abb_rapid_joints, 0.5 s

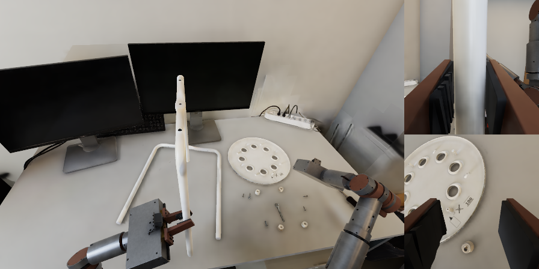R joints -88 105 135 -125 16 80 -9, 643 -423 133, 71 0 -71, -31 -90 -32, 38. L joints -68 -83 135 -115 63 -24 -61, 367 29 291, 23 -93 29, -97 -22 6, 19. Torso joints 567. Base. Head 0 42. Camera 152 -2 761, 75 -1 -67, 0 -100 1
T_ROB_R: MoveAbsJ [-88.0,104.8,135.3,-125.1,15.5,79.8,-8.6], vmax, fine, tool0;
T_ROB_R: g_MoveTo 38.2;
T_ROB_L: MoveAbsJ [-68.4,-83.1,134.8,-114.8,63.0,-24.5,-60.8], vmax, fine, tool0;
T_ROB_L: g_MoveTo 19.2;
Set_torso [566.6];
Set_base [0.0,0.0,0.0];
Set_head [0.0,42.0];

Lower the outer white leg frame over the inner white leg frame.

T_ROB_R: g_MoveTo 37.5;
T_ROB_L: g_MoveTo 0.0;
Set_base [-3.7,23.4,2.5];
Set_head [0.0,41.8];
